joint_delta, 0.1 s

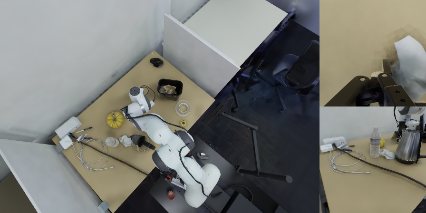R joints 1 36 -15 -98 13 134 -12, 664 -141 33, 1 0 -100, 14 99 0, 39. Camera 273 49 1300, 21 -22 -95, -75 -66 -1

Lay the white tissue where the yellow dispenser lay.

R506512495512498489520462
